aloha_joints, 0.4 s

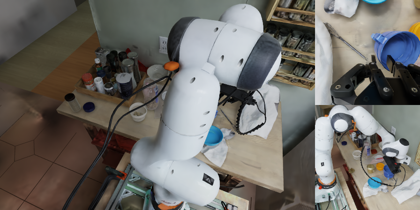R joints -8 12 -7 -129 18 138 -25, 516 -114 104, 1 18 -98, 8 98 18, 30. Camera -202 -32 854, 60 22 -77, 35 -94 0
[-0.145, 0.208, -0.128, -2.250, 0.307, 2.413, -0.434, 0.34]

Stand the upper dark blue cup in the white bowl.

[-0.139, 0.237, -0.115, -2.273, 0.327, 2.465, -0.444, 0.34]
